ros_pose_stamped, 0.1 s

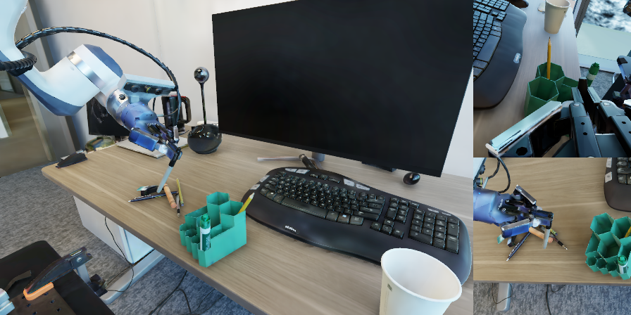R 567 115 186, -2 -90 -44, -97 -9 23, 12. Camera 258 -332 388, 70 60 -38, 64 -77 -4
pose: {position: {x: 0.5673, y: 0.1145, z: 0.1863}, orientation: {x: 0.665, y: -0.525, z: 0.318, w: 0.426}}
gripper: {position: 0.0115}

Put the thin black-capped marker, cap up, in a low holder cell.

pose: {position: {x: 0.5446, y: 0.0861, z: 0.1960}, orientation: {x: 0.571, y: -0.569, z: 0.350, w: 0.478}}
gripper: {position: 0.0005}
